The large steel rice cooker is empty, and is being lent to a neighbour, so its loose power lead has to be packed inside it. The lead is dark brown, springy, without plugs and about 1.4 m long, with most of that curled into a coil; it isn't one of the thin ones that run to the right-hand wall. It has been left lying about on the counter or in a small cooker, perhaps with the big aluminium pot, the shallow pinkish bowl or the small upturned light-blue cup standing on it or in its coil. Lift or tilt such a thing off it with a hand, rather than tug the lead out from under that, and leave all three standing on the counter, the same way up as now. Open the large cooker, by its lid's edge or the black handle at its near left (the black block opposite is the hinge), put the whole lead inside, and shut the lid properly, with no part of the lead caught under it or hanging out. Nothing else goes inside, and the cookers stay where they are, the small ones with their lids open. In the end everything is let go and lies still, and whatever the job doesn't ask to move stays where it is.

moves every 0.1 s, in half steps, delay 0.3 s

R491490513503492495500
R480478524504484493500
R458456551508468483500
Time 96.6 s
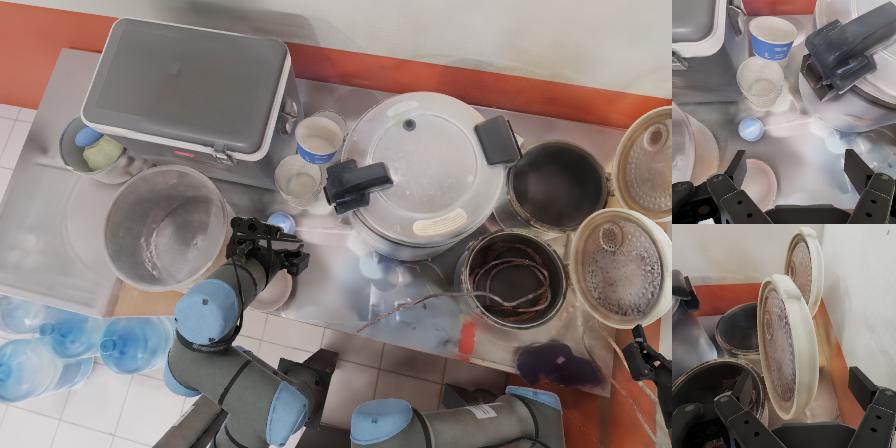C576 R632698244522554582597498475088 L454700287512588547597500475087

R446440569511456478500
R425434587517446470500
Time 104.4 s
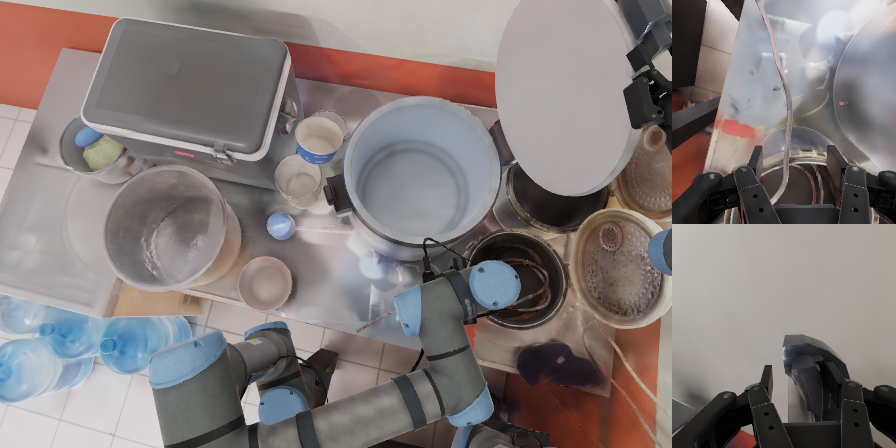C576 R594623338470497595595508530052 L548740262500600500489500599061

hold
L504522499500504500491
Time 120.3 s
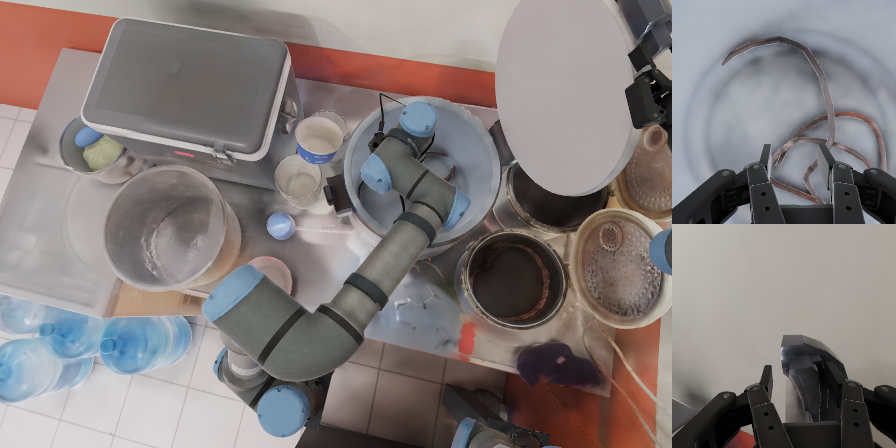C576 R594623338470497595595508530052 L522761339496600492520509598045

L481348491503522497500
L452360478509524495500
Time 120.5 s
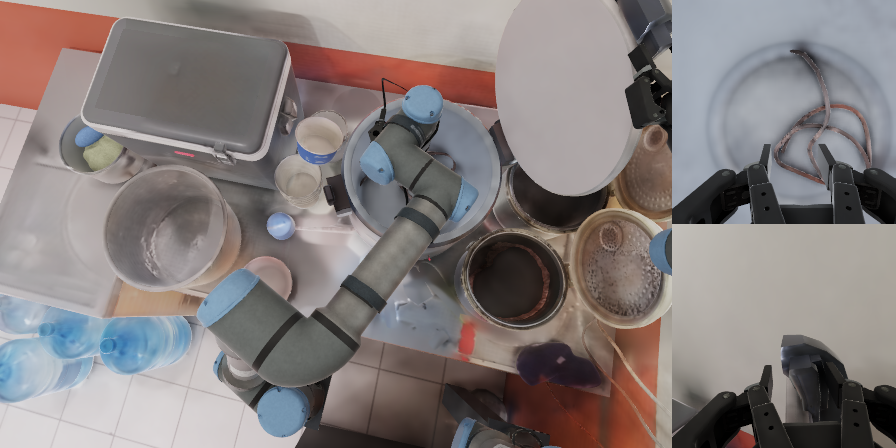C576 R594623338470497595595508530052 L522747339495600492524509597045

L429372470512526492500
L396406454520526488500
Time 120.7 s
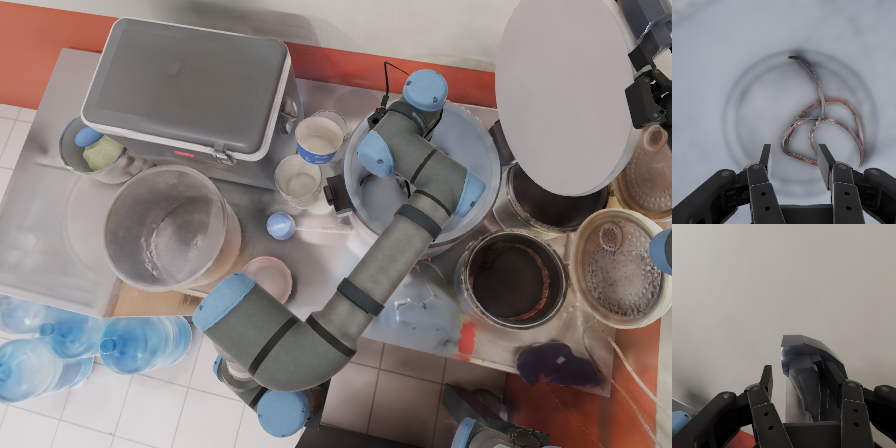C576 R594623338470497595595508530052 L520733338495600493531508595045

L384430449521526486500
L369454441523526485500
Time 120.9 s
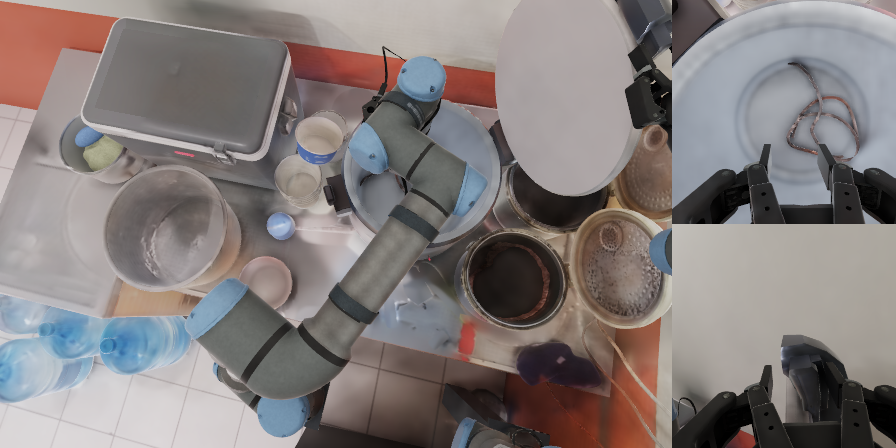C576 R594623338470497595595508530052 L516720336496600496538505592045

L367458441525524485500
L367462439524524483500
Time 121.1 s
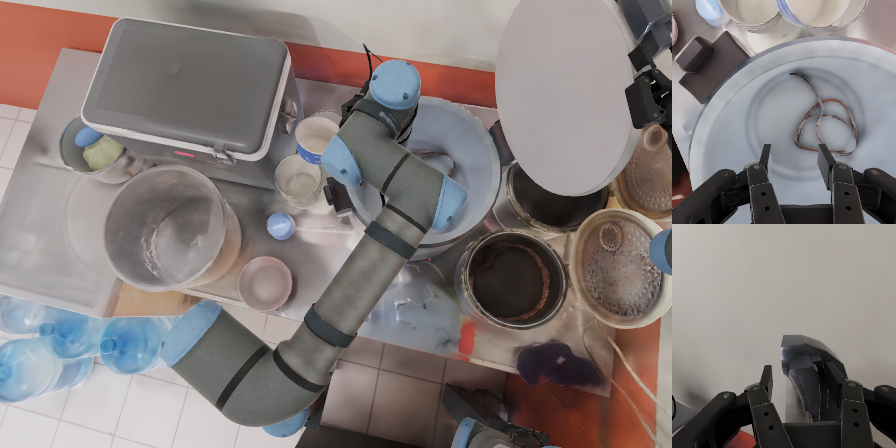C576 R594623338470497595595508530052 L507712332500600502546498589045

L369462441524524483500
L369462441524524483500
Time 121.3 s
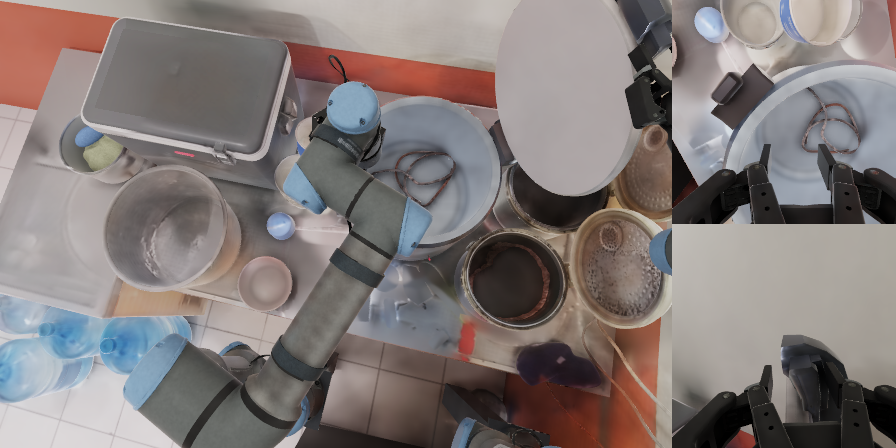C576 R594623338470497595595508530052 L495708327505599509553490584045

L367464441525524485500
L382466448523520485500
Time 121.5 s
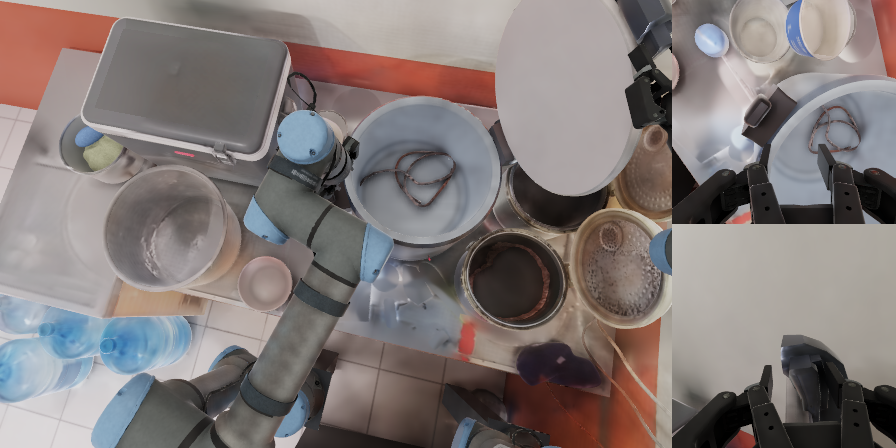C576 R594623338470497595595508530052 L482705321512598516558480579045

L398472454520518488500
L431480467512512492500
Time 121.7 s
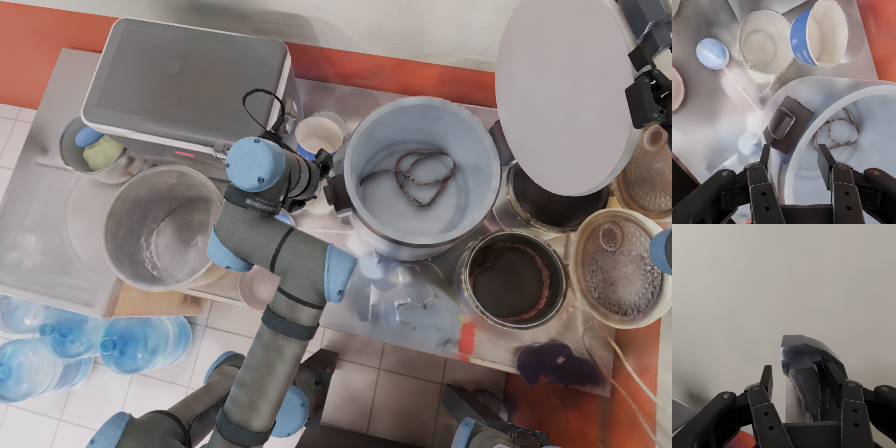C576 R594623338470497595595508530052 L470702315518596522563471572045

L452486478509510495500
L481494493503504497500
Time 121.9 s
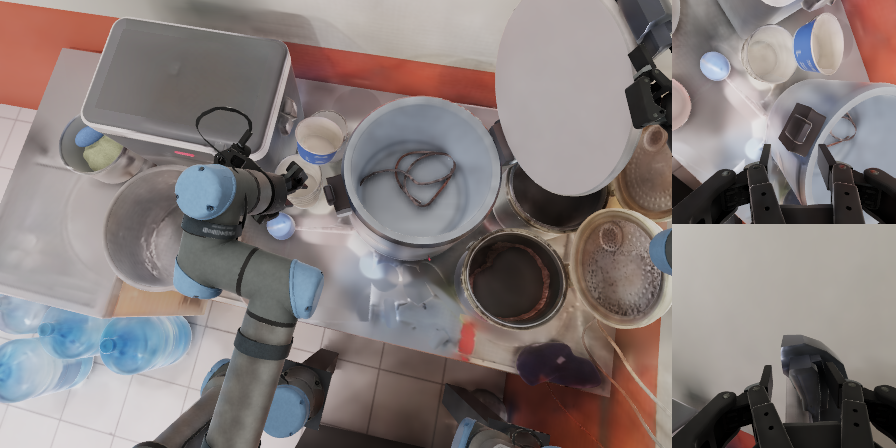C576 R594623338470497595595508530052 L459699311524593528566463566045

L493498496
hold
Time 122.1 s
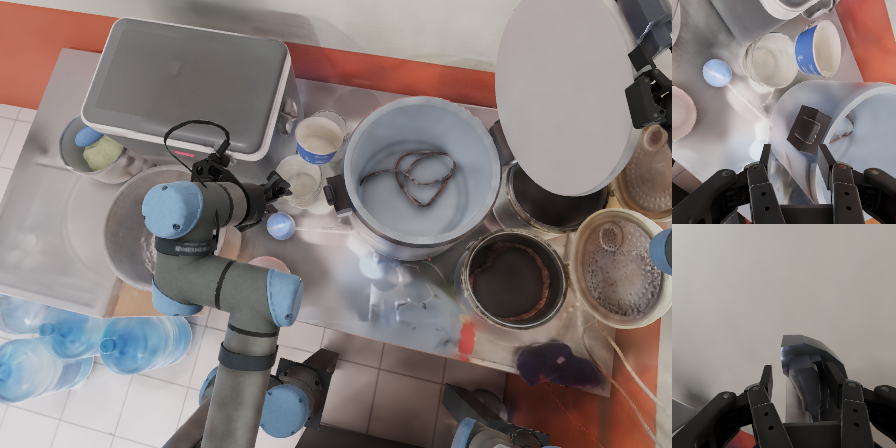C576 R594623338470497595595508530052 L453697308528591530567459562045

hold
hold
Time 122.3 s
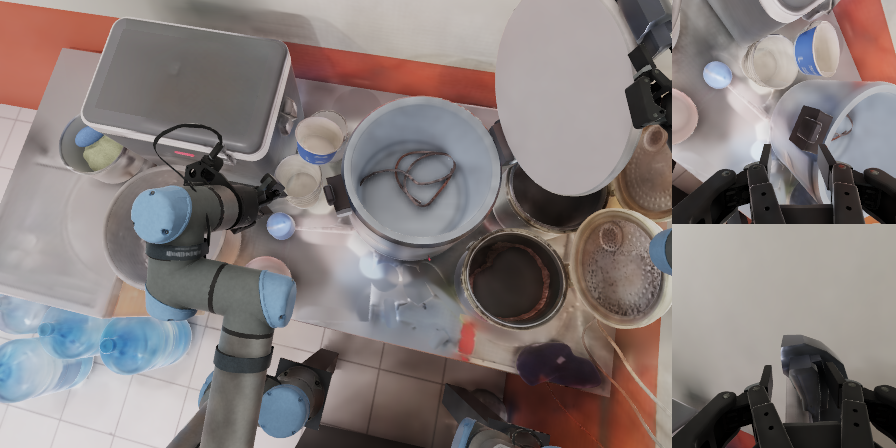C576 R594623338470497595595508530052 L451696307529591531568458560045

hold
R491500498499502498494 L500498500500500500540
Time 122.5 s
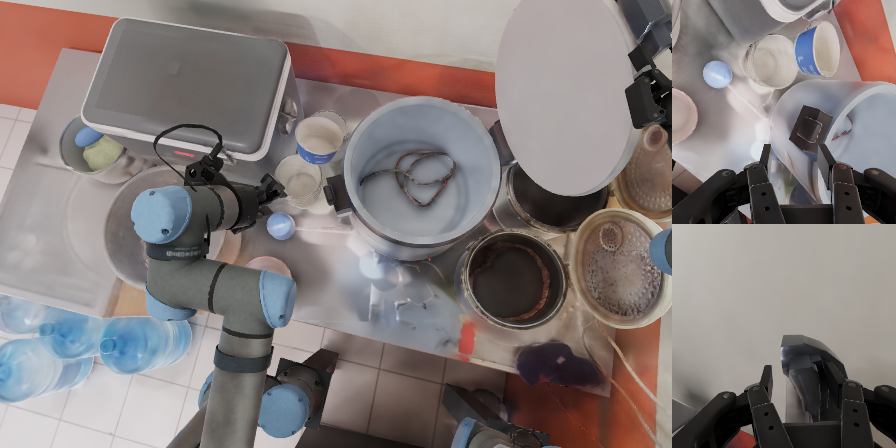C576 R594623338470497595595508530052 L451697307529591531568458560045

R482500495501502496494 L500498500500500500540
R466498491502500491487 L500500500500500500540
R459494486503500489492 L500500500500500500529
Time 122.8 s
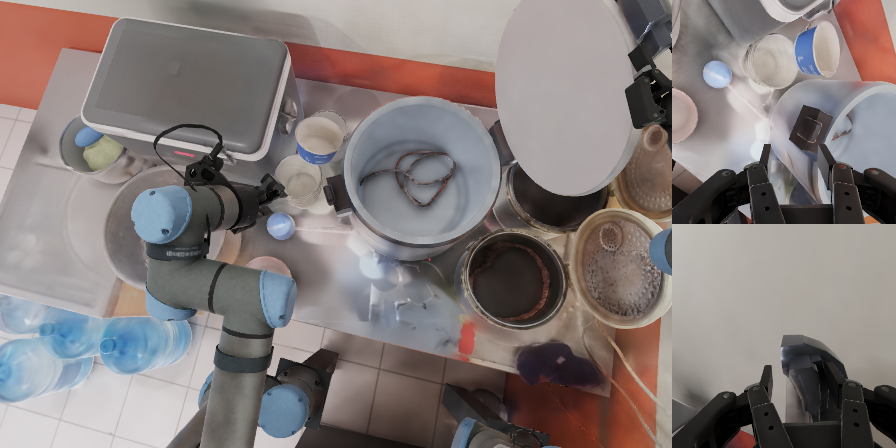C576 R594623338470497595595508530052 L451697307529591531568458560045

R439494482504500484492 L500500500500500500515
R425496477507500479500 L500500500
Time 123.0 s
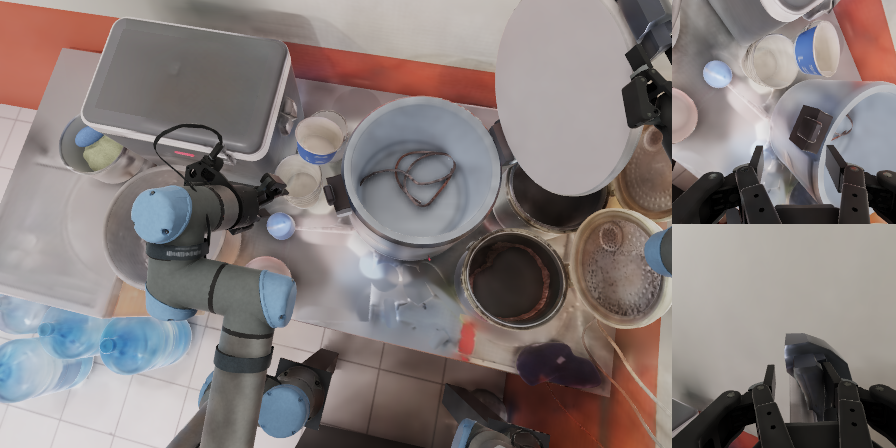C576 R592623338471498596595506529046 L451696307529591531568458560066

R396502469509500473500
R380506465509500466500
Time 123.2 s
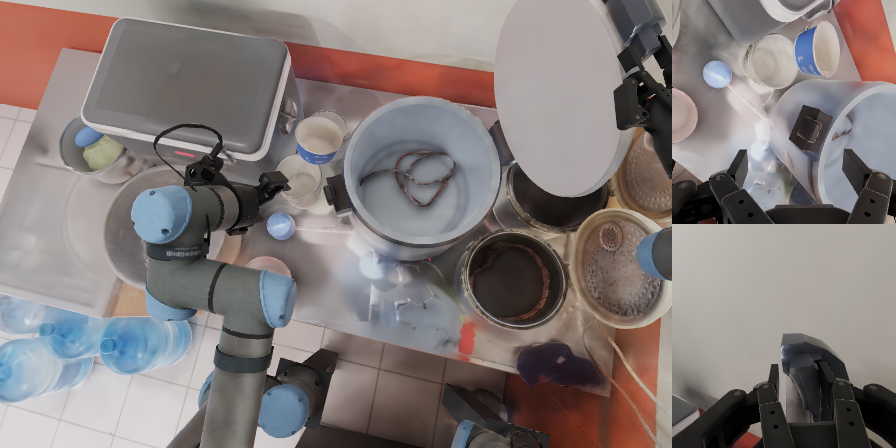C576 R588623337470498596596502530039 L451696307529591531568458560086

R360518458510502462500
R358526459512502459500
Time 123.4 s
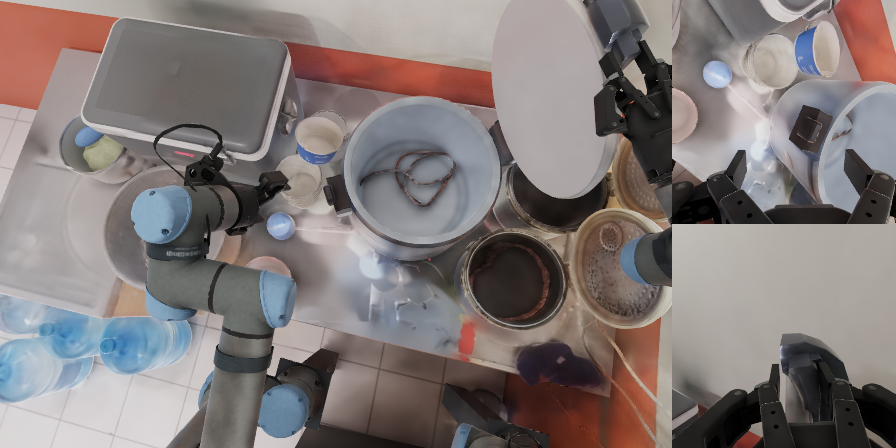C576 R581623335470498595595495530038 L451696307529591531568458560087

R355540457514502459500
R360544458514500459500
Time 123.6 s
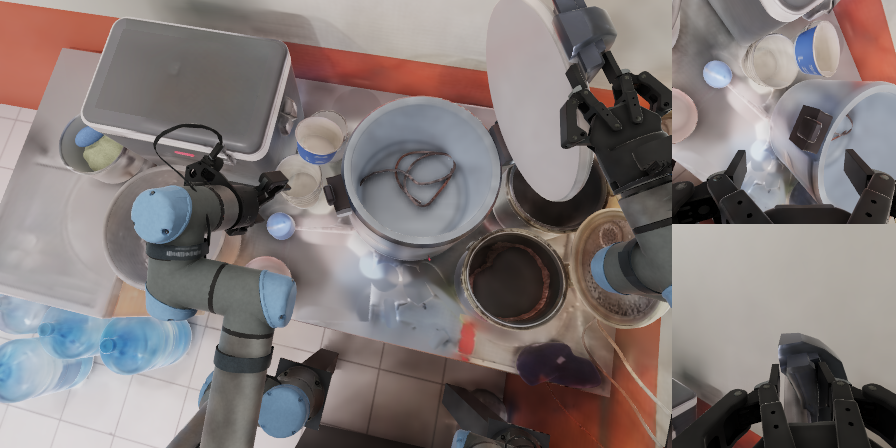C576 R569624332470498595594483529038 L451696307529591531568458560087

R362558459512500459500
R367564462512500459500
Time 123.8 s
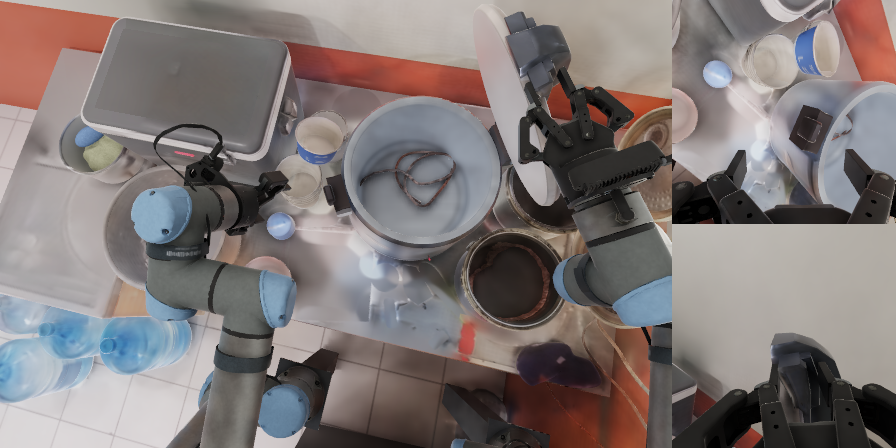C576 R556627328471499596591470528038 L451696307529591531568458560087

R372578465513502457500
R377586468513502457500
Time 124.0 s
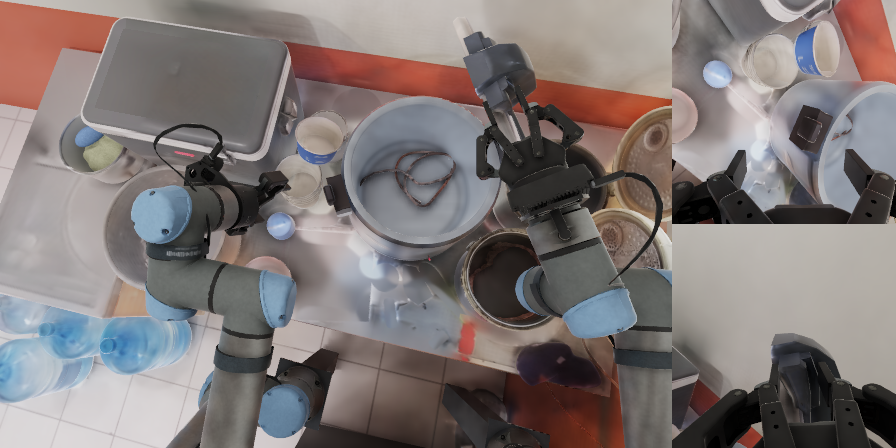C576 R543632324471499596587457526038 L451696307529591531568458560087

R384598470511502458500
R391604472512500459500
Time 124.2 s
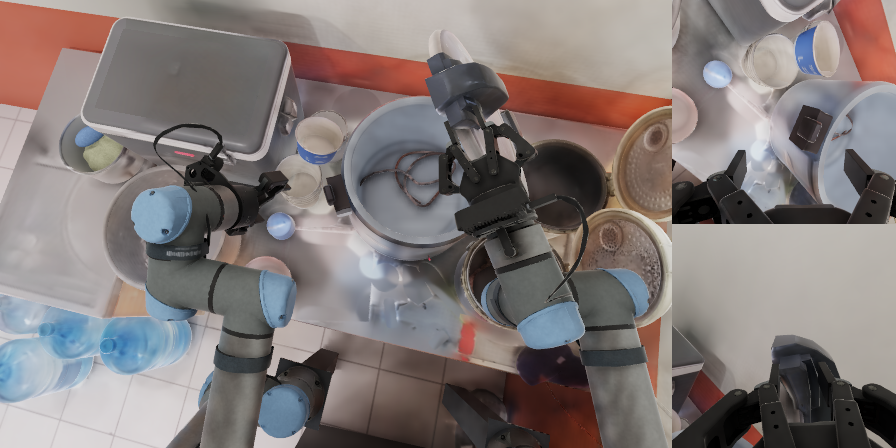C576 R531638321471499596580445524038 L451696307529591531568458560087

R399612474512500459500
R406618476512502459500
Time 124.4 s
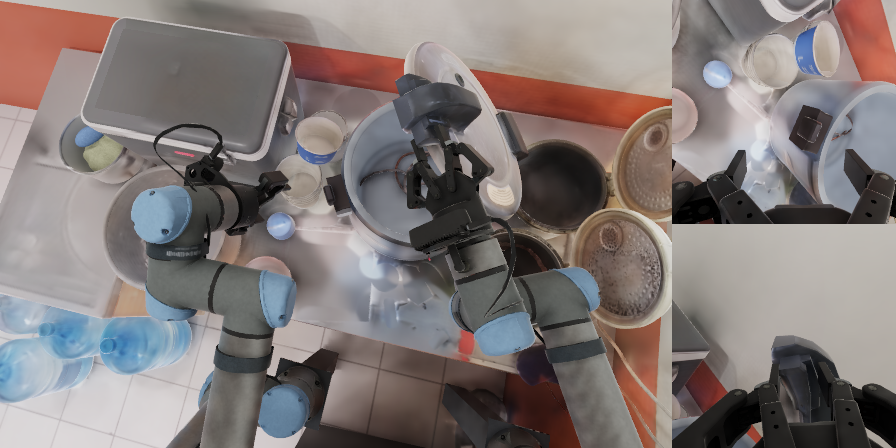C576 R520646318471499596572434521038 L451696307529591531568458560087

R415626478512502459500
R422630480514502459500
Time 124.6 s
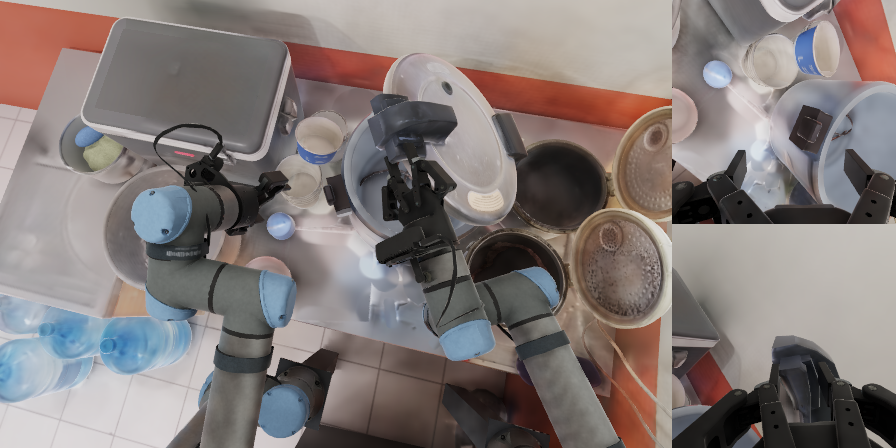C576 R510656316471500596562424519038 L451696307529591531568458560087

R433636483514500459500
R440640486511500458500
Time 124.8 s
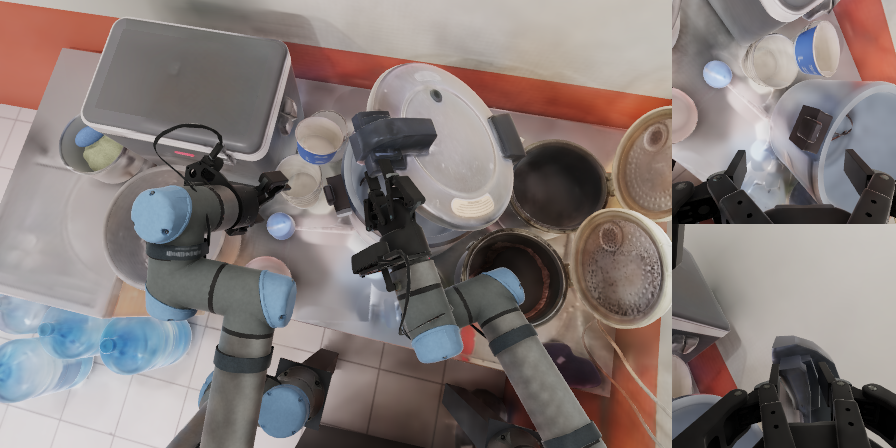C576 R501667313472500596552416516038 L451696307529591531568458560087

R454634490510500462500
R462622492511502464500
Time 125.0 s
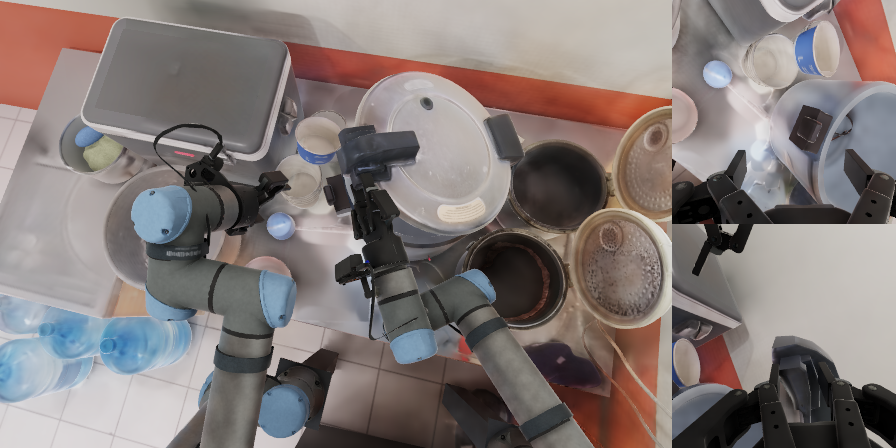C576 R494680312472500596540409512038 L451696307529591531568458560087

R476598494509502473500
R482582495506500478500
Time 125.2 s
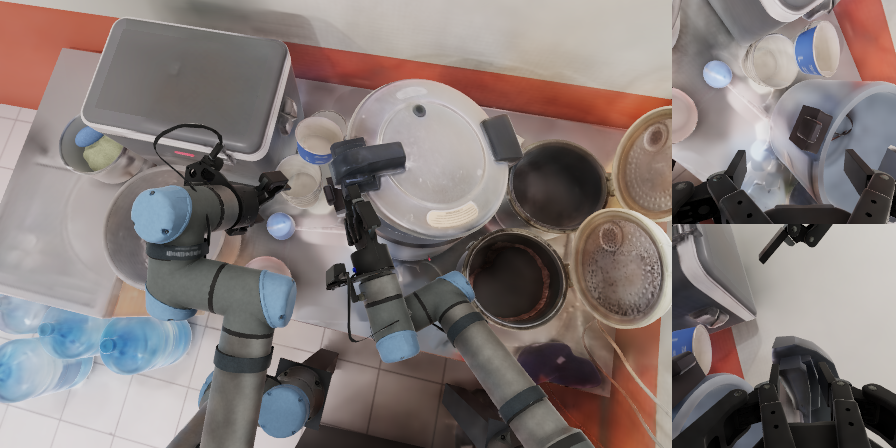C576 R489693311472501596528404509038 L451696307529591531568458560087

R490560494506500484500
R492552494505500486500
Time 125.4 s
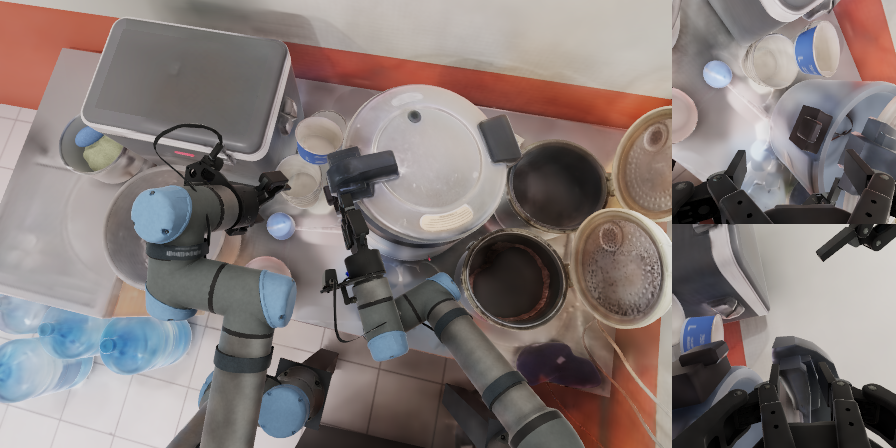C576 R486704310473501596517402505038 L451696307529591531568458560087

R495538495503500489505
R497532497504500491505
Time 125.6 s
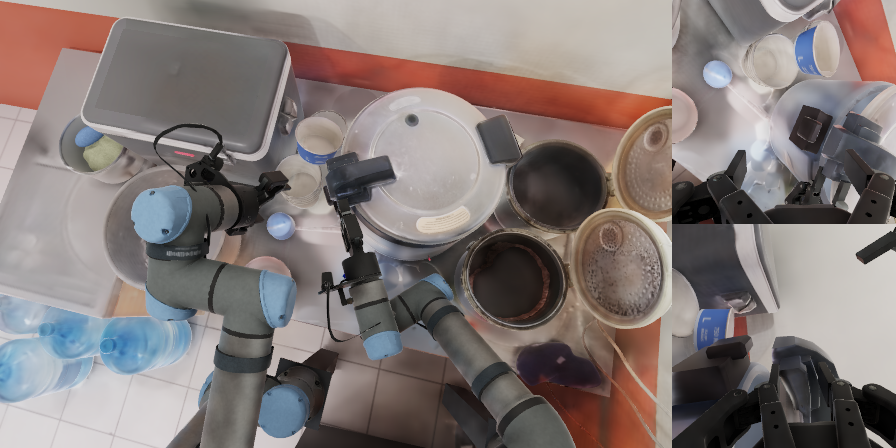C576 R485711310473501596511401504038 L451696307529591531568458560087

R497524497504500493510
R497524497502500493506
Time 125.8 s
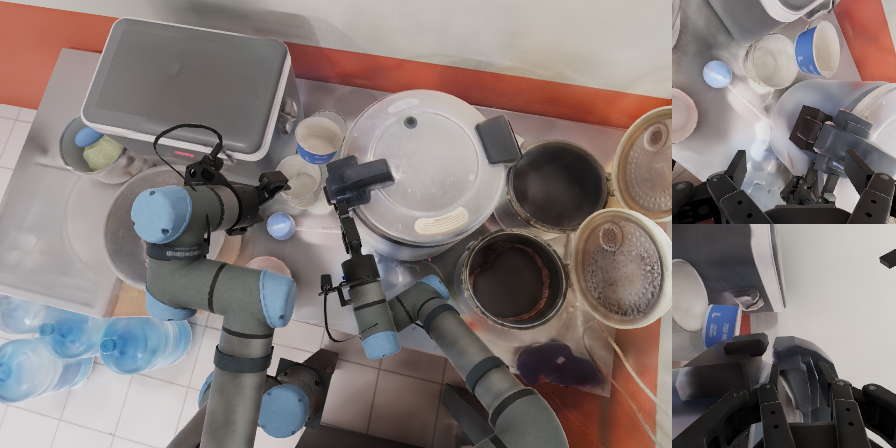C576 R484716309473501596506400503038 L451696307529591531568458560087

R498518499501500496509
R498516499501500496505
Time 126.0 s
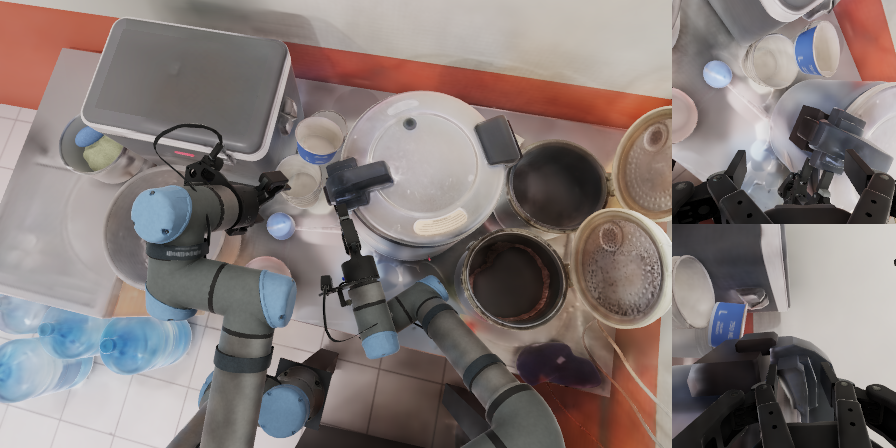C576 R484719309473501596503400502043 L451696307529591531568458560087

R498512501
R499506498
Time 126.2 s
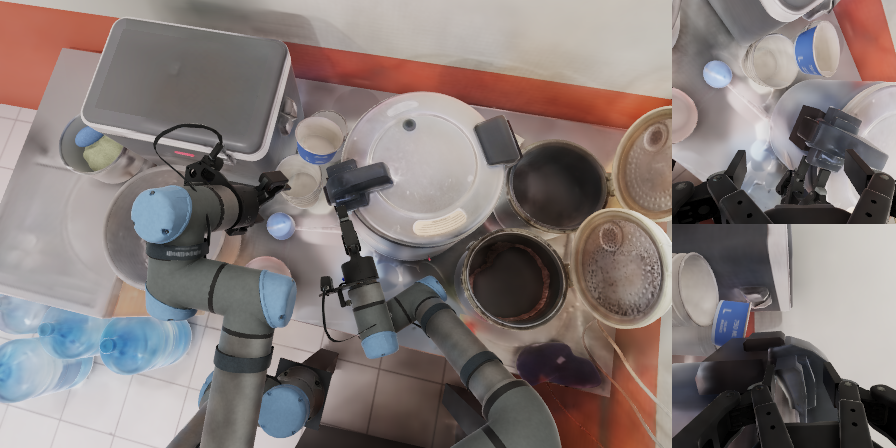C576 R484721309473501596501400501048 L451696307529591531568458560087

hold
hold
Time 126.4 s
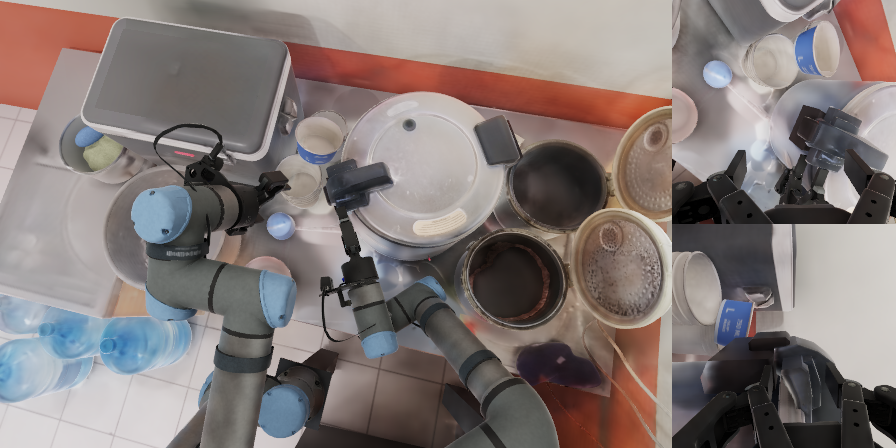C576 R484722309473501596500400501052 L451696307529591531568458560087

hold
hold
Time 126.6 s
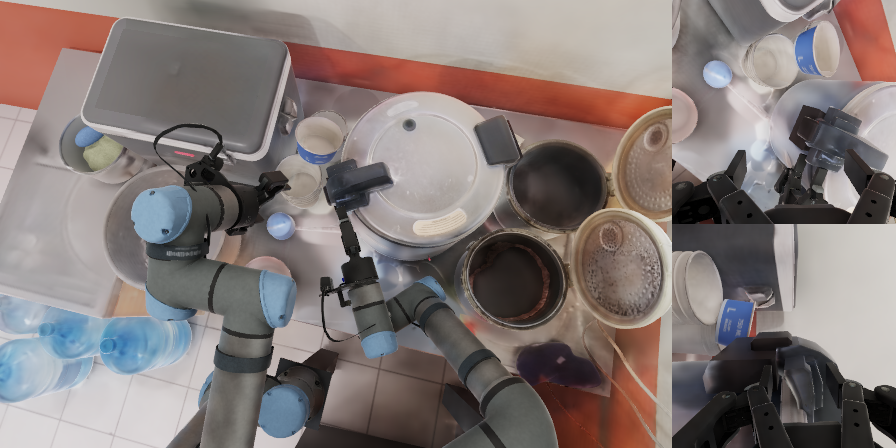C576 R484722309473501596500400501052 L451696307529591531568458560087

R502500485
R507500471
R517496441502500499514
R524494421502500499514
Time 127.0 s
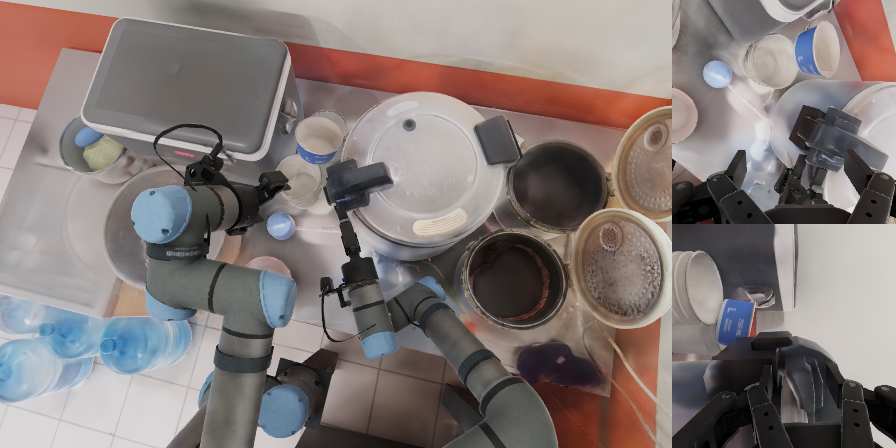C576 R484723309473501596500400501052 L451696307529591531568458560087

R525494412502500499530
R523494417501500502518
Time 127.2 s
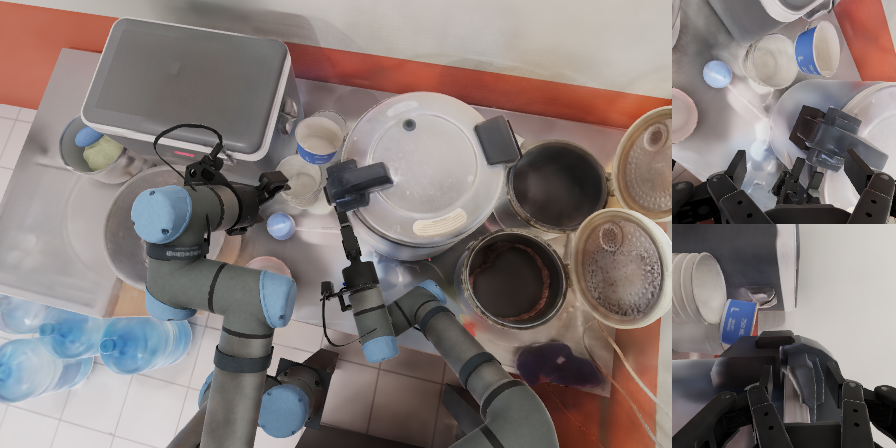C576 R484723306473501596500400501052 L451696307529591531568458560087

R517494441501500502521
R512496459501500502509
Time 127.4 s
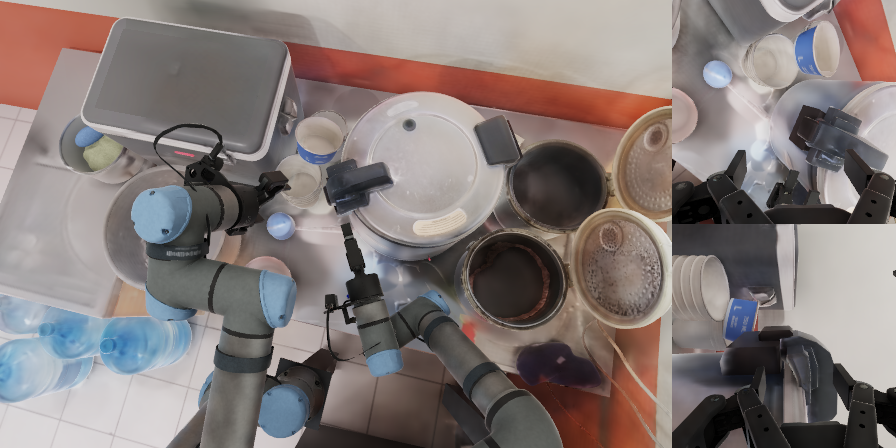C576 R487723298473501596499400500065 L451696307529591531568458560087

R506496484500500500505
R502496491
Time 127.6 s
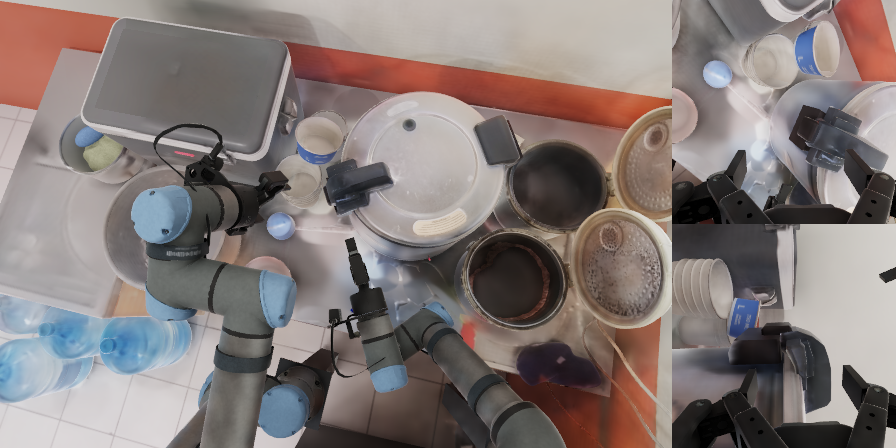C576 R489723291473500596500400500081 L451696307529591531568458560087

R500496500
hold
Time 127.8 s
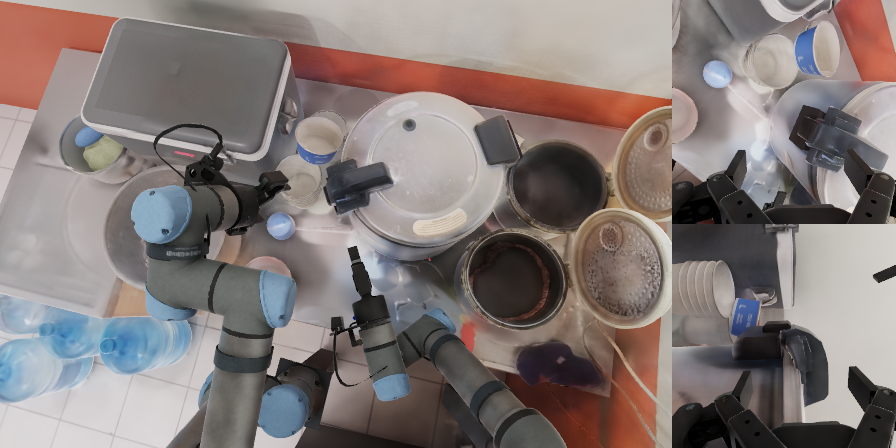C576 R489723288473500596500400500087 L451696307529591531568458560087

hold
hold
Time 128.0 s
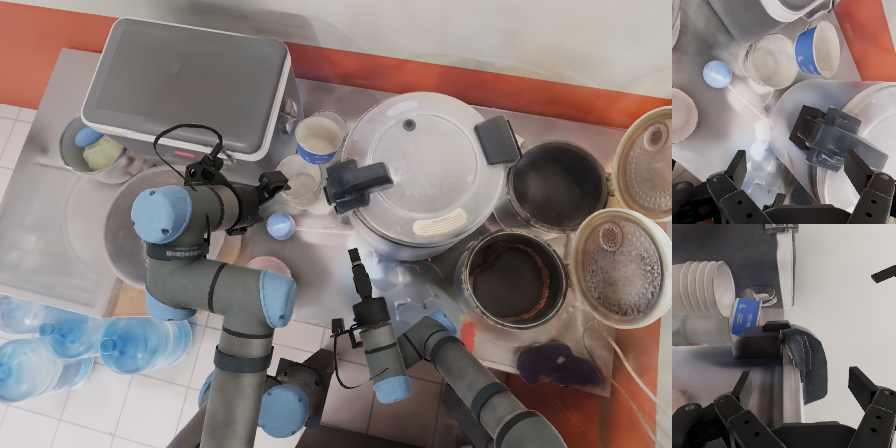C576 R490723287473500596500400500088 L451696307529591531568458560087

hold
hold
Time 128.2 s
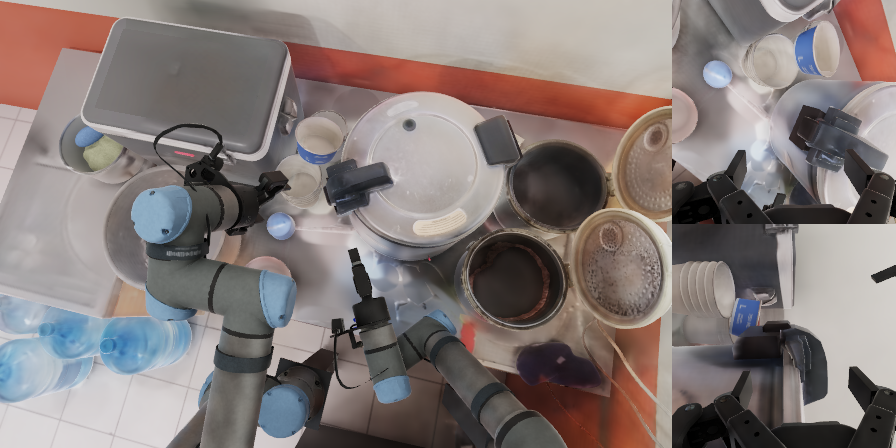C576 R490723287473501596500400500088 L451696307529591531568458560087

hold
hold
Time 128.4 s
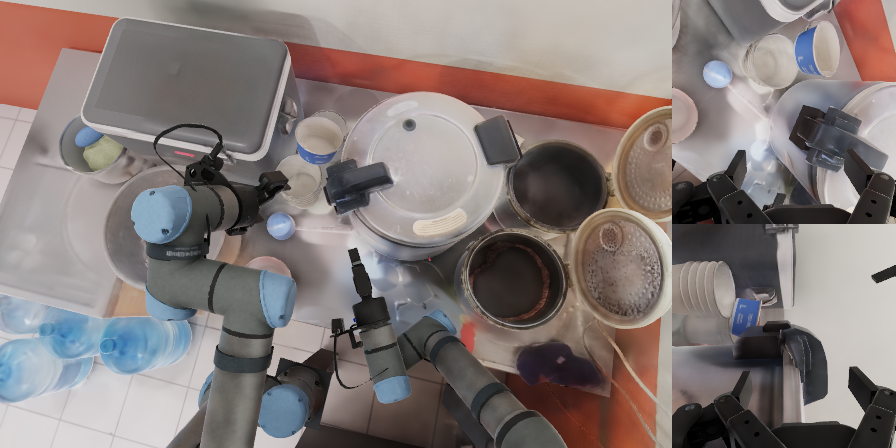C576 R490723287473501596500400501088 L451696307529591531568458560087

hold
hold
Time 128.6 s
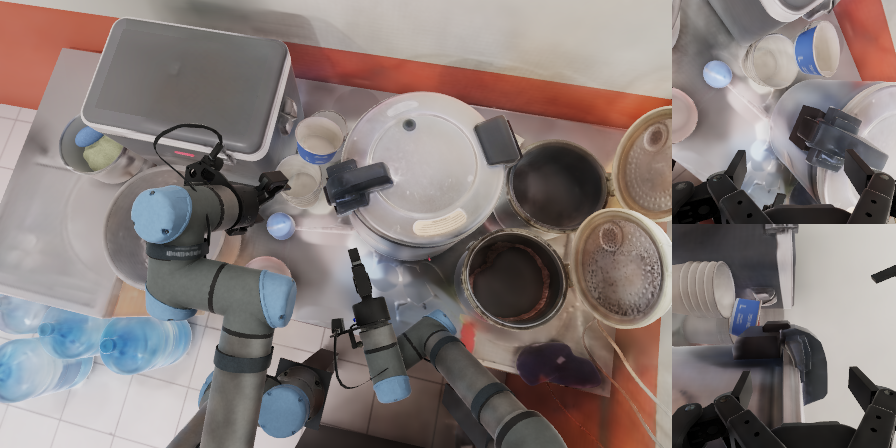C576 R490723287473500596500400500088 L451696307529591531568458560087

hold
hold
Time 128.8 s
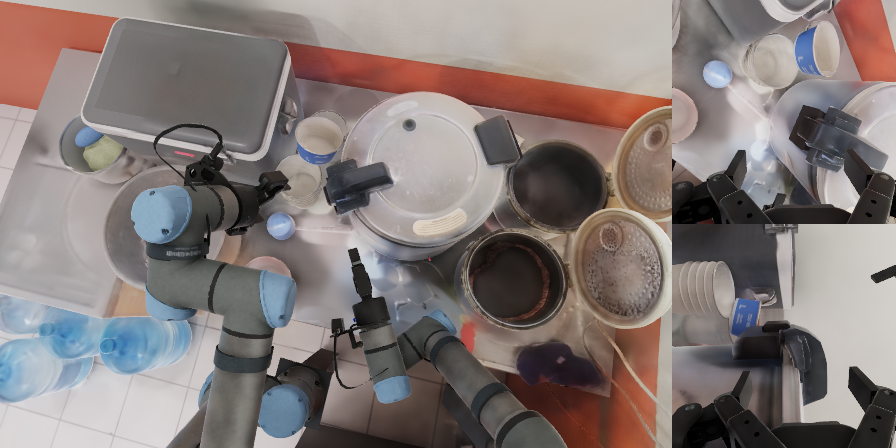C576 R490722287473500596500400500088 L451696307529591531568458560087

hold
